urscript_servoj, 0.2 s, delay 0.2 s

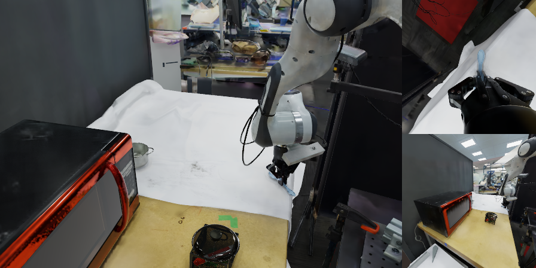R joints -24 54 -13 -116 28 166 -21, 394 -369 15, -6 -5 -100, 62 78 -8, 11. Camera 235 544 676, 42 -78 -47, -88 -48 0
servoj([-0.4215, 0.9400, -0.2210, -2.0296, 0.4832, 2.9050, -0.3740])
rq_move(224)

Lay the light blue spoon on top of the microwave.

servoj([-0.2498, 0.7634, -0.3048, -2.1406, 0.4711, 2.8170, -0.2530])
rq_move(255)
